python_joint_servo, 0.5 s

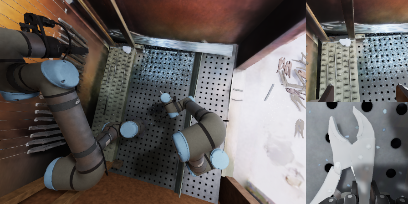R joints 132 -54 120 -155 -89 -240, 293 124 35, -2 -1 -100, -98 -19 2, 21. L joints 109 -107 78 -87 -97 16, 370 546 718, 48 0 -88, 2 -100 1, 87. Camera 186 61 1165, 7 17 -98, 27 -95 -14
right.servo_j([2.297, -0.946, 2.087, -2.713, -1.560, -4.186])
right.gripper.move(0.021)
left.servo_j([1.902, -1.872, 1.362, -1.520, -1.702, 0.275])
left.gripper.move(0.087)

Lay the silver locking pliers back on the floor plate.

right.servo_j([2.296, -0.931, 2.087, -2.728, -1.559, -4.187])
right.gripper.move(0.000)
